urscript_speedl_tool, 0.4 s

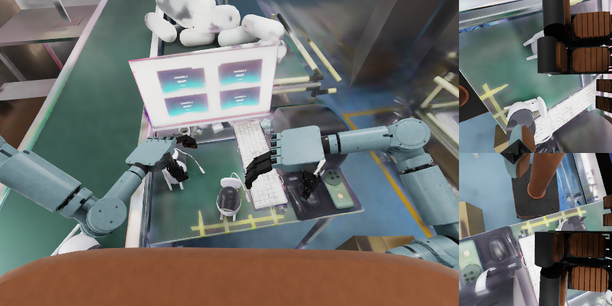R 139 500 284, 24 95 -18, 80 -30 -51, 122, tips -78 -50 122, -115 -188 106, -89 -199 102, -14 -81 61, 5 -92 52. L -149 562 388, 33 93 -14, -5 17 98, 110, tips -78 59 117, -103 182 108, -78 194 104, -12 82 60, 8 91 52. Base. Camera 775, -1 79 62, 100 1 0

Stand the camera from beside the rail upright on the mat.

speedl(in_tool([0.000, 0.000, 0.000, 0.00, 0.00, 0.00]), a=5) # right
rq_move(38) # right
set_thumb([0.000, 0.000, 0.000]) # right
set_index([0.000, 0.000, 0.000]) # right
set_middle([0.000, 0.000, 0.000]) # right
set_ring([0.000, 0.000, 0.000]) # right
set_little([0.000, 0.000, 0.000]) # right
speedl(in_tool([0.040, 0.045, -0.021, 0.02, 0.16, 0.04]), a=5) # left
rq_move(64) # left
set_thumb([0.000, 0.000, 0.000]) # left
set_index([0.000, 0.000, 0.000]) # left
set_middle([0.000, 0.000, 0.000]) # left
set_ring([0.000, 0.000, 0.000]) # left
set_little([0.000, 0.000, 0.000]) # left
set_base([0.000, 0.000, 0.000])
